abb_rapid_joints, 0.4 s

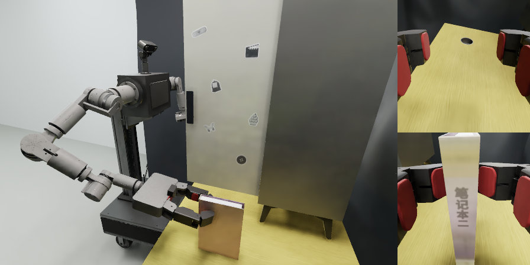R joints 75 -32 59 89 -98 -34 -24, 649 -572 187, 98 3 -19, 3 -100 -1, 16. L joints -94 -81 149 -108 53 67 -76, 765 249 191, 94 -4 -34, 0 -99 12, 106. Torso joints 578. Base. Head 0 34. Camera 755 -1133 707, -26 90 -34, 96 28 0
T_ROB_R: MoveAbsJ [74.7,-31.7,59.0,89.0,-98.5,-34.2,-24.1], vmax, fine, tool0;
T_ROB_R: g_MoveTo 16.1;
T_ROB_L: MoveAbsJ [-94.4,-81.3,149.3,-108.4,53.0,67.0,-75.5], vmax, fine, tool0;
T_ROB_L: g_MoveTo 106.0;
Set_torso [578.2];
Set_base [0.0,0.0,0.0];
Set_head [0.0,33.9];

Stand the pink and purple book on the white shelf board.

T_ROB_R: MoveAbsJ [73.2,-30.2,60.7,91.6,-96.0,-33.8,-26.0], vmax, fine, tool0;
T_ROB_R: g_MoveTo 7.1;
Set_head [0.0,33.8];
